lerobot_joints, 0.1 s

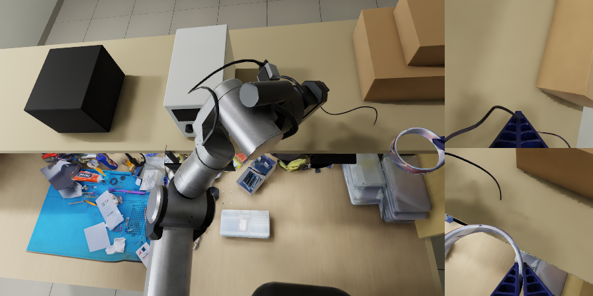R joints -5 -129 -34 -88 -134 77 -96, 414 -296 546, 55 28 -79, 45 -89 0, 6. L joints -101 26 -20 -71 60 91 3, 526 -94 516, 55 -52 -65, 27 -62 73, 1. Camera 164 13 1068, 40 18 -90, 7 -98 -17
{"right_j1.pos": -5.3, "right_j2.pos": -128.8, "right_j3.pos": -33.7, "right_j4.pos": -88.1, "right_j5.pos": -134.5, "right_j6.pos": 77.2, "right_j7.pos": -95.6, "right_grip.pos": 6, "left_j1.pos": -101.1, "left_j2.pos": 26.0, "left_j3.pos": -19.8, "left_j4.pos": -71.0, "left_j5.pos": 59.5, "left_j6.pos": 90.7, "left_j7.pos": 2.7, "left_grip.pos": 1}

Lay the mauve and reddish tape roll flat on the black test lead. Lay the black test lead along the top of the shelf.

{"right_j1.pos": 0.3, "right_j2.pos": -132.4, "right_j3.pos": -35.4, "right_j4.pos": -84.9, "right_j5.pos": -135.9, "right_j6.pos": 74.5, "right_j7.pos": -95.8, "right_grip.pos": 0, "left_j1.pos": -100.0, "left_j2.pos": 25.0, "left_j3.pos": -21.1, "left_j4.pos": -69.8, "left_j5.pos": 58.8, "left_j6.pos": 90.4, "left_j7.pos": 3.0, "left_grip.pos": 0}
